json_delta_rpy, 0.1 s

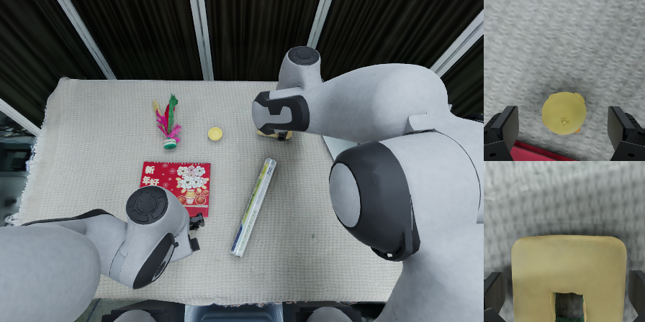R 601 -164 23, -1 0 -100, -98 19 1, 85. L 268 135 44, 1 0 -100, -30 95 -1, 62. Camera 156 -15 849, 37 -2 -93, -2 -100 1

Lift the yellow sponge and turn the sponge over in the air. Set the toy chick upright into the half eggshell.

{"right": {"position": {"x": -0.3, "y": 0.1, "z": -2.2}, "grip": 0.95}, "left": {"position": {"x": -0.1, "y": 0.3, "z": -1.3}, "grip": 0.68}}
